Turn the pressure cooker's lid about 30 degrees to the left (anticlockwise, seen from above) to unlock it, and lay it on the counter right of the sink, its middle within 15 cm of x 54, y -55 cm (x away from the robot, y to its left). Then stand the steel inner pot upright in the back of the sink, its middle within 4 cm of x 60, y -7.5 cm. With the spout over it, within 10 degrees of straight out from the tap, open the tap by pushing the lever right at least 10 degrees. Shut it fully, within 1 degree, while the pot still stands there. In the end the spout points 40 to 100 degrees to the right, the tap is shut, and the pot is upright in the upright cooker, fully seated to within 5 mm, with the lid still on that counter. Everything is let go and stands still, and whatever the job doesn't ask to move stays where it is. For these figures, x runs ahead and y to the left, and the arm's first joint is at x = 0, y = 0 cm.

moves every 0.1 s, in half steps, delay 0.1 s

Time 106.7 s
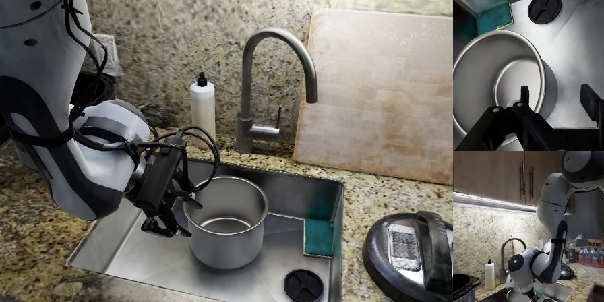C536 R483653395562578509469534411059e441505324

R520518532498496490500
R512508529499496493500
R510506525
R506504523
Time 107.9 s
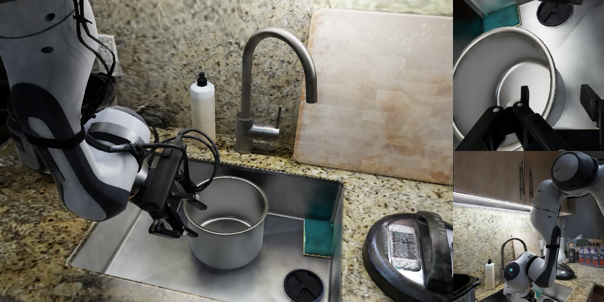C536 R486656399565575509472535410059e440509330

R502496496
R502496496
R502496496
R502496496
R502496496
R500496496
R499496497
R499496497
R499496497
R499496497
R497498496
R497500496
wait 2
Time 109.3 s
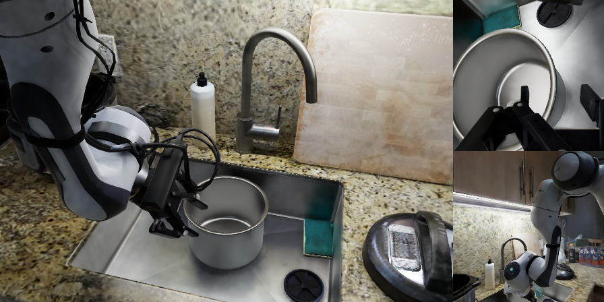C536 R486655399565575509472535410059e440509330

hold
hold
hold
R513516502502500501486
R527530505502500501486
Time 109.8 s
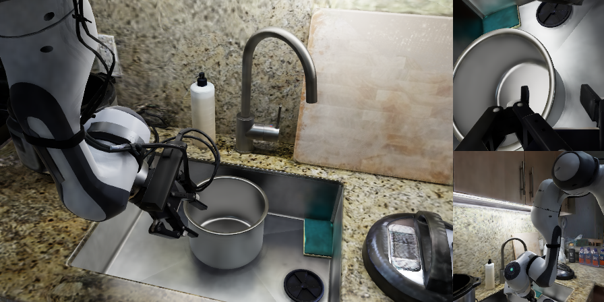C536 R486655399565575510473535410057e441509330

R538548504499502502488
R546564507
R543570513
R540570518
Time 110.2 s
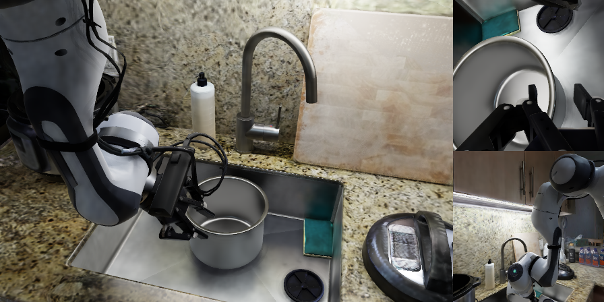C536 R491658398566574509473535410045e442510332

R532562521
R526554520
R515542519
R509532518
